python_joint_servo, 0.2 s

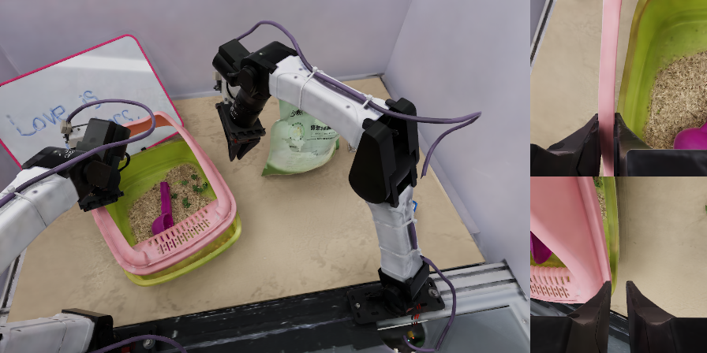R joints 36 119 118 -68 -10 23, 337 -4 183, 16 35 -92, 28 -91 -30, 14. L joints -20 74 58 -50 -39 -32, 275 305 162, 49 49 -72, 43 -86 -29, 11. Camera -124 1 749, 56 -9 -82, -16 -99 0
right.servo_j([0.626, 2.076, 2.058, -1.183, -0.177, 0.403])
right.gripper.move(0.014)
left.servo_j([-0.348, 1.287, 1.004, -0.878, -0.678, -0.557])
left.gripper.move(0.011)

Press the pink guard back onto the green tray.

right.servo_j([0.634, 2.133, 2.119, -1.121, -0.202, 0.373])
right.gripper.move(0.006)
left.servo_j([-0.373, 1.288, 1.001, -0.880, -0.650, -0.490])
left.gripper.move(0.000)
